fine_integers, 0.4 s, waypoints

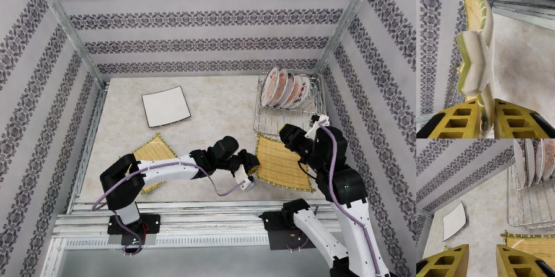R 219 -247 331, 88 23 -42, -7 -80 -59, 23. L 163 -172 172, 4 -90 -44, -28 42 -86, 8. Camera -160 5 952, 49 0 -87, -2 -100 -1
21893,-24672,33079,-22310,5096,-13016,2287,16316,-17240,17166,3980,-25383,15865,789

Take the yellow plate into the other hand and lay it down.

21900,-24686,33098,-22317,5096,-13035,2214,16377,-17255,12382,4039,-25481,15958,0
